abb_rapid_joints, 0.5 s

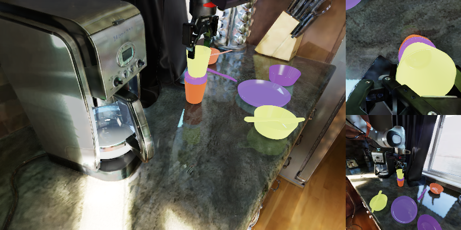R joints 0 14 -1 -101 0 117 -1, 632 -4 176, -1 -1 -100, 0 100 -1, 77. Camera 267 532 428, 52 -60 -61, -75 -67 1
MoveAbsJ [0.2,14.4,-0.6,-101.3,-0.3,116.9,-0.9], vmax, fine, tool0;
g_MoveTo 76.8;

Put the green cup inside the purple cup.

MoveAbsJ [0.3,17.5,-0.6,-104.4,-0.3,122.8,-0.7], vmax, fine, tool0;
g_MoveTo 37.2;
